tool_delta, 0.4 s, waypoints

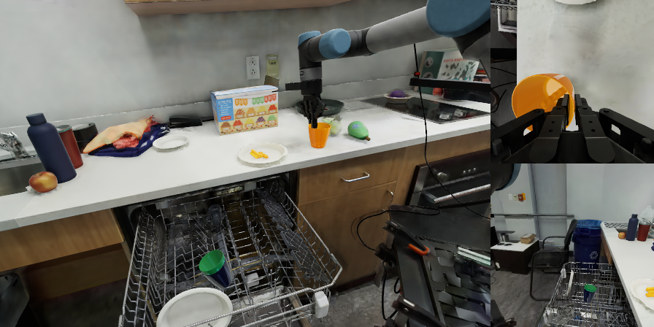R 232 290 862, 6 99 -15, -40 16 90, 8. Camera 366, -3 45 89, 100 7 0

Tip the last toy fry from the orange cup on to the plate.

R500499496500500500492
